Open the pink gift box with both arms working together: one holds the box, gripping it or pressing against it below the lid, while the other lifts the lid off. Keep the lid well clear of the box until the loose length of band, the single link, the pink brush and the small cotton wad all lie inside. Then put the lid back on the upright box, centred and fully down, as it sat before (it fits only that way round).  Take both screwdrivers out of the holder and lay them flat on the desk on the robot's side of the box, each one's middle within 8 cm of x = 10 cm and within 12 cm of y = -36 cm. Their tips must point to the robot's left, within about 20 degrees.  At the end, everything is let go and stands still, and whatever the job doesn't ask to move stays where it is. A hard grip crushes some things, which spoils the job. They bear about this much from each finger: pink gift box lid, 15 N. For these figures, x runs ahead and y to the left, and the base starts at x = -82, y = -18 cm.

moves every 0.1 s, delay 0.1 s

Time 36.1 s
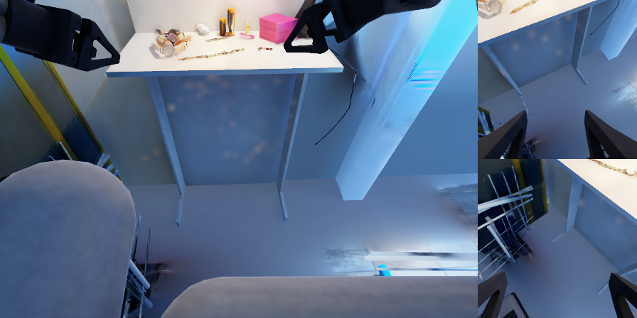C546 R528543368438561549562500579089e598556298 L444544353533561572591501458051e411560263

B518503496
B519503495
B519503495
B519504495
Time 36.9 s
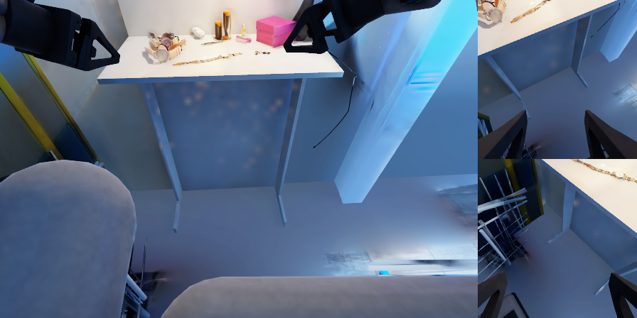C546 R528542368438561550563500578089e597554297 L444542354534561572590501457051e410558264

B519503495
B519504494
B519504495
B519504495
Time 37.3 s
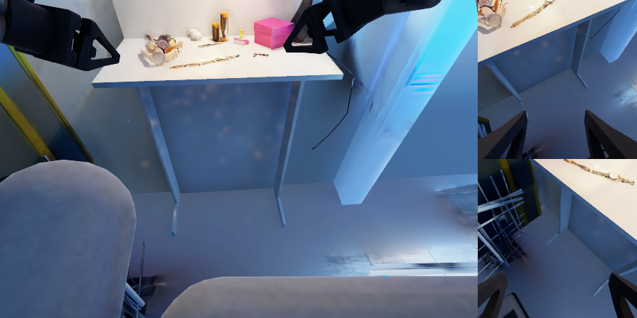C546 R527540367438561549562500578089e597553296 L443541352533561572590501457051e410557262

B518503495
B518503495
B518503495
B519504495
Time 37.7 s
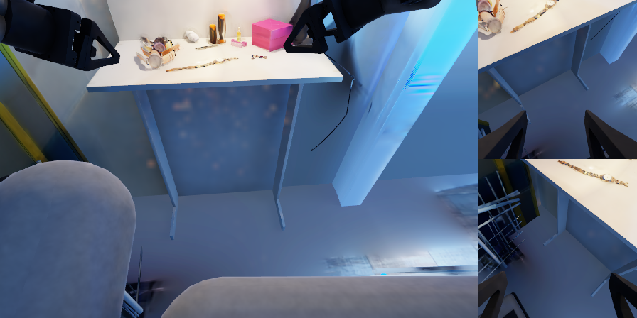C546 R528539367438561549563500578089e597552296 L444540353533561572590501457051e410555263

B519504495
B519504494
B519503494
B518503495
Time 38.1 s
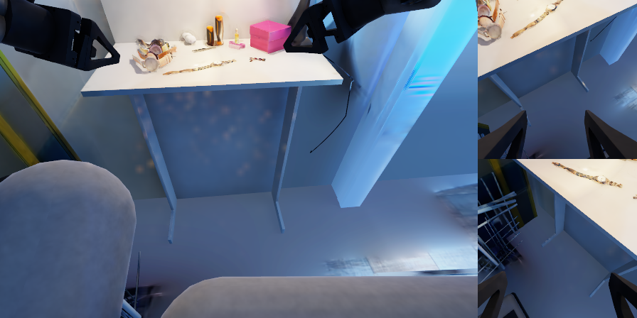C546 R526543364438561549562500578089e595555293 L442543349533561572590501457051e408559259

B518503495
B518504495
B518504495
B519504495
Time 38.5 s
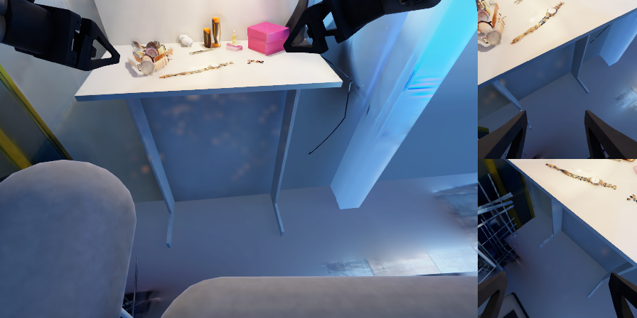C546 R531543370438561549562500579089e601556300 L447544355533561572591501458051e415559264

B519503495
B519503495
B518503495
B518504495
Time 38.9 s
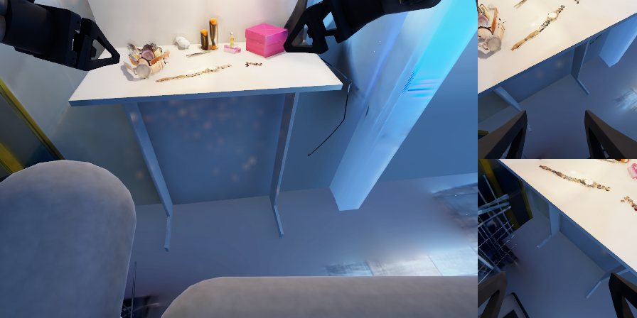C546 R531544366438561549562500579089e600556295 L447544351533561572591501458051e414560260

B518504494
B518504494
B519504495
B519503495
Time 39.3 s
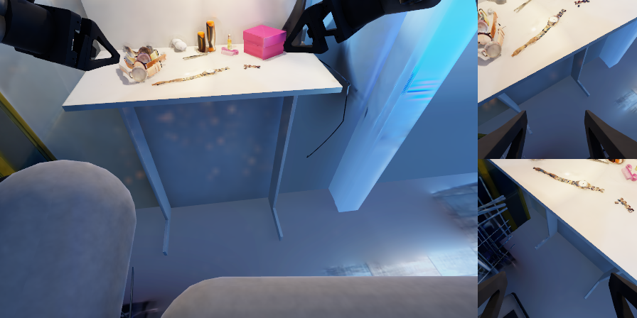C546 R529540368438561549562500579089e599552298 L445540353533561572591501458051e413556263

B519503495
B519503495
B518503495
B518504495
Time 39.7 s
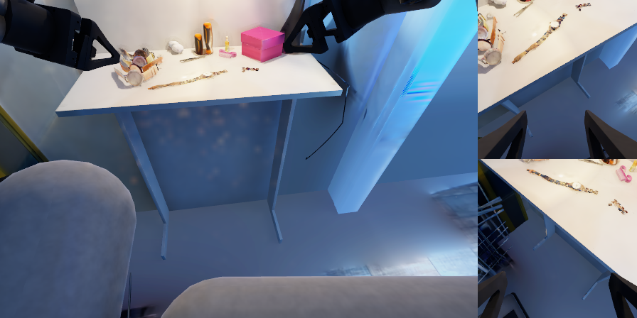C545 R529543367438561549562500578089e598555297 L445543353533561572590501457051e412559262

B518504495
B518504494
B519504495
B519503495
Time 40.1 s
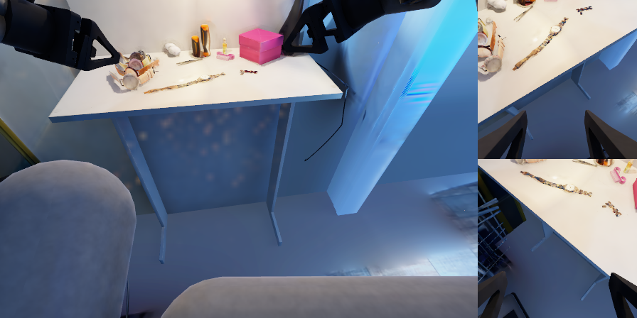C546 R529541369438561549562500578089e598554298 L445542354533561572590501457051e411558264

B519503495
B518503495
B518503495
B518503495
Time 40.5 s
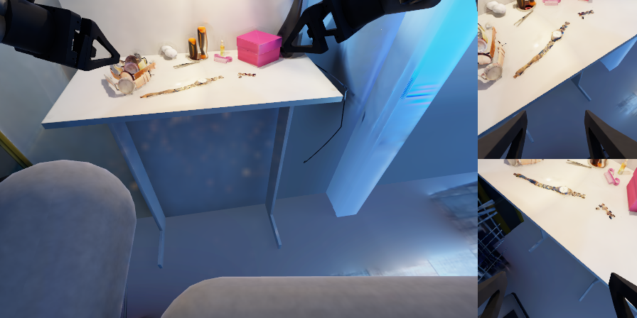C546 R528541367438561549562500579089e597553297 L444541352533561572591501458051e411557261

B518503495
B519503495
B519503495
B519503494
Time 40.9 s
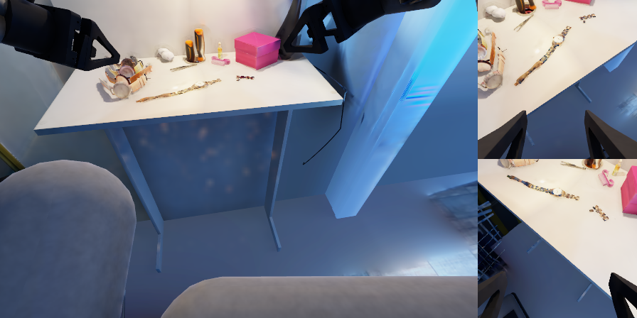C546 R531539369438561549562500579089e600552299 L447540354533561572591501458051e414555263

B518503495
B518503495
B518503495
B518503495
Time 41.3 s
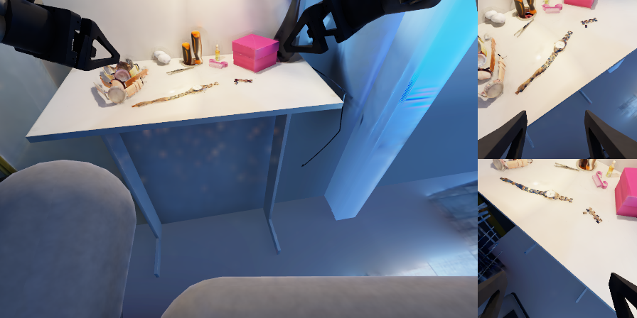C546 R528543362438561549562500578089e597556291 L444544348533561572590501457051e410560258

B519503495
B519503495
B519503494
B519503495
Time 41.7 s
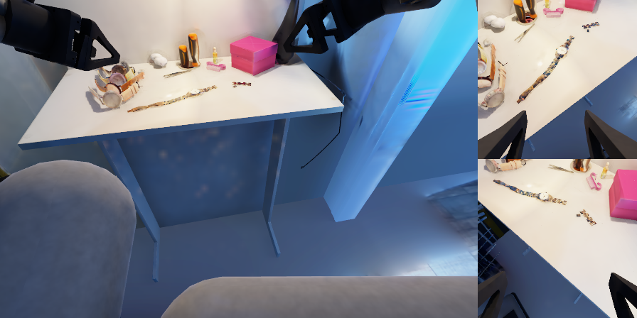C545 R531543367438561549562500579089e601556297 L447544352533561572591501458051e415559261

B518503495
B518502495
B518502495
B518502495
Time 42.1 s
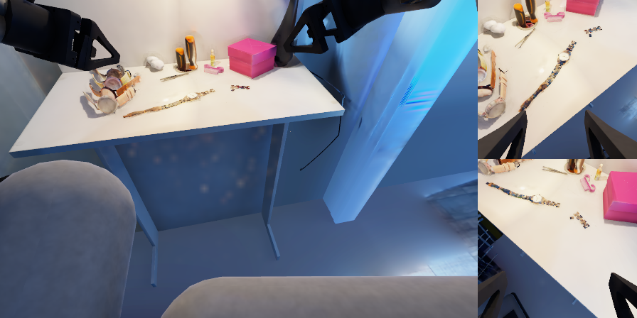C546 R528541368438561549562500578089e597554297 L444542353533561572590501457051e410558263

B519502495
B519502494
B519502494
B519502495
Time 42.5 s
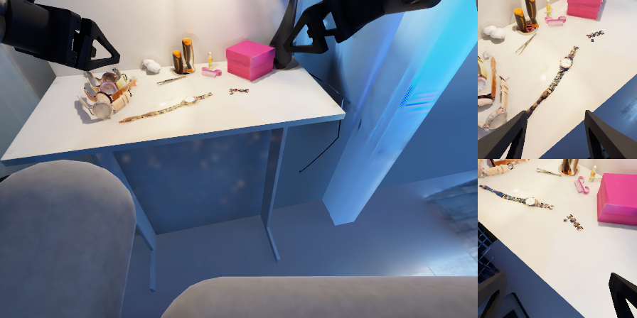C546 R528544364438561549562500579089e598557294 L444545349533561572591501458051e412560259

B519501495
B519501495
B519501495
B519501495
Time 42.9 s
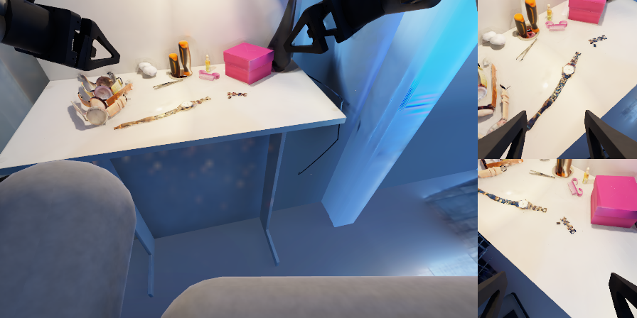C545 R529540369438561549562500578089e598552299 L445540355533561572590501457051e412556264

B518501495
B518501495
B518501495
B519502495
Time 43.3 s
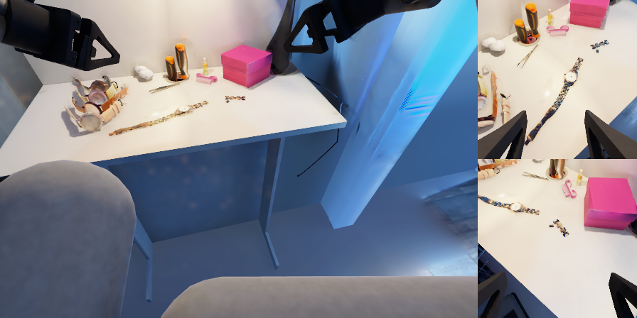C545 R527540367438561549562500578089e596553296 L443541352533561572590501457051e409557262

B519502495
B519502494
B519501494
B519501495
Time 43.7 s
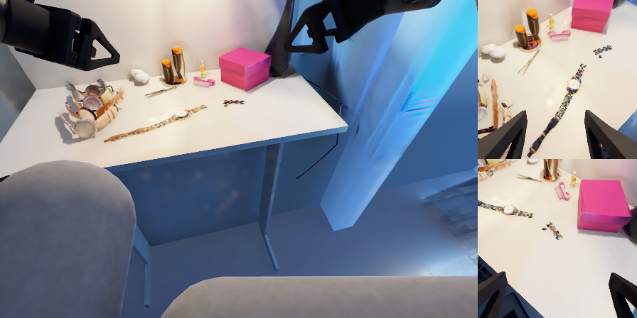C546 R527539367438561549562500578089e596551297 L443539352533561572590501457051e410555262

B519501495
B519501495
B519501495
B519501495
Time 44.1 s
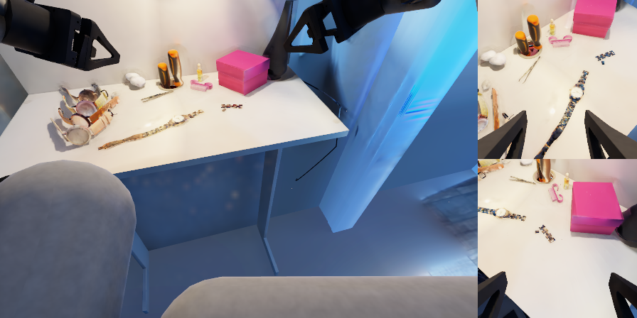C545 R530540367437561548561500579089e600553297 L446541351532561572591501458051e414557260

B519502495
B519502495
B519502495
B518501495
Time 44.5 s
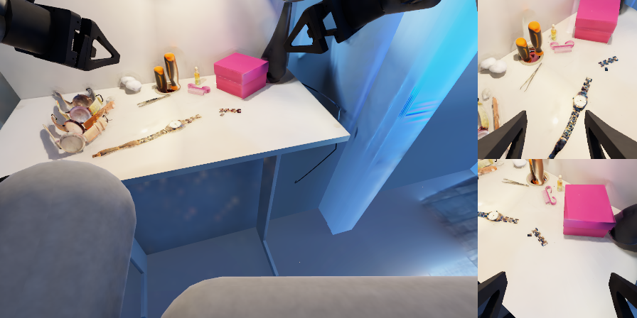C546 R523541370438561549562500579089e593554299 L439542354533561572591501458051e406557264

B518501495
B518501495
B514501496
B509500498
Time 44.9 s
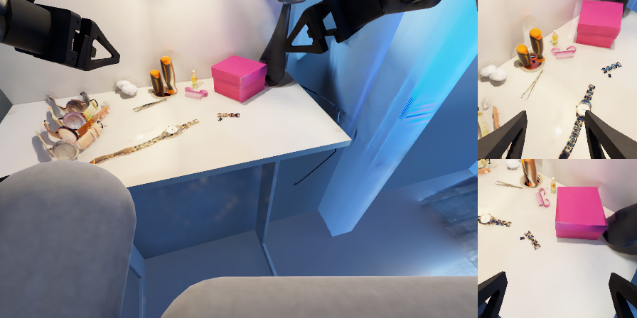C545 R529541368439561550563500578089e597554297 L445542355534561571590501456051e411557264

hold
hold
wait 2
R498504503506496497500 L506503505501501499500
R496509507512493493500 L512508509502502498500
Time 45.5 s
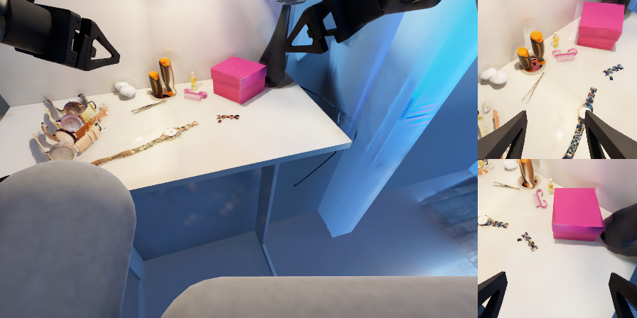C545 R528542368438560550562499578089e599553295 L445542355534561572590501457051e411558264

R499515510517492489493 L525519518504503497500
R497513512520490489493e522480479 L536527525507504496500e498504493
R496516511520489488491e517485482 L540531528507505495500e497501494
R498516512520490487495 L537533528506505497500
